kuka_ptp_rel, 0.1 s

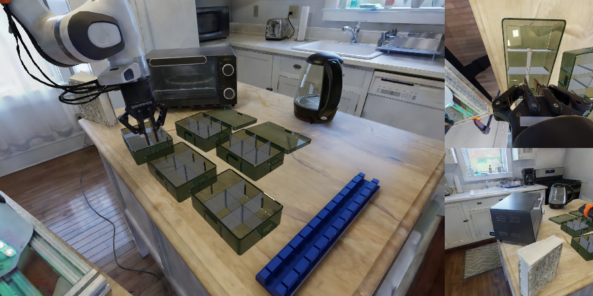R joints -41 -4 32 -157 -12 151 118, 383 -84 56, -5 -15 -99, 91 -42 2, 22. Camera 9 -560 384, 71 45 -54, 52 -85 -4

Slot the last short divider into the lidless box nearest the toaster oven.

PTP_REL {A1 1.42, A2 -3.44, A3 -1.32, A4 0.86, A5 2.33, A6 -3.89, A7 -2.27}
GRIP(32.7)
